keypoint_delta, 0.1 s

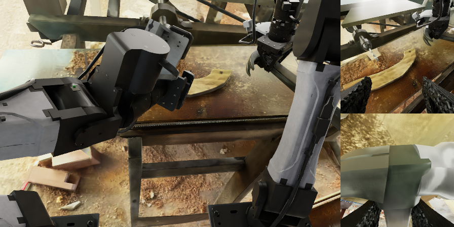R 311 467 504, 13 98 -12, 80 -3 60, 37. L 22 340 344, 42 40 81, 87 8 -49, 66. Camera 549, 4 82 57, 100 -5 0

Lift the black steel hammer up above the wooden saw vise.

R467466480513501536459503485 L500500500496499502504500498
